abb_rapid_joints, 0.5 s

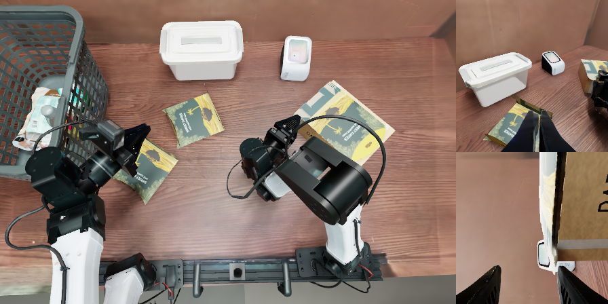R joints 37 122 37 68 84 106, 368 -184 108, 70 -72 -1, 2 3 -100, 46. L joints 17 56 32 8 58 12, 306 189 266, 73 -66 -14, -67 -74 2, 0. Camera 60 29 792, 33 -3 -94, -8 -100 0
T_ROB_R: MoveAbsJ [37.0,121.6,37.3,68.4,84.0,106.3], vmax, fine, tool0;
T_ROB_R: g_MoveTo 46.2;
T_ROB_L: MoveAbsJ [16.9,56.1,31.5,8.4,57.7,12.4], vmax, fine, tool0;
T_ROB_L: g_MoveTo 0.0;

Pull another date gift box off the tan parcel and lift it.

T_ROB_R: MoveAbsJ [35.9,123.4,39.3,66.5,84.1,105.4], vmax, fine, tool0;
T_ROB_R: g_MoveTo 45.5;
